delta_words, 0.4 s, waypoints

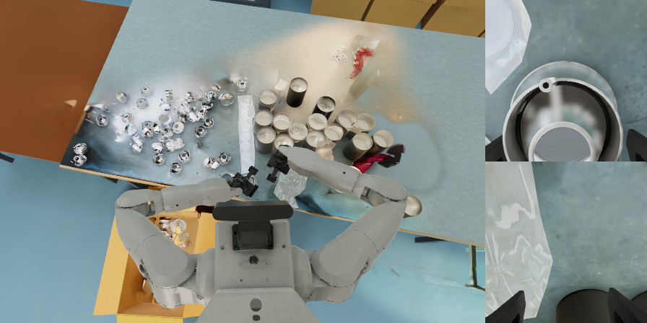R 163 1308 416, 1 100 -1, -88 2 48, 60. L 4 1359 346, 25 92 30, 79 -1 -61, 83. Camera 1399, -1 94 33, 100 2 0

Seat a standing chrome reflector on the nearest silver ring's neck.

R right 0 close 1 L right 4 up 57 away 11 tipaway 2 tipright 1 open 1
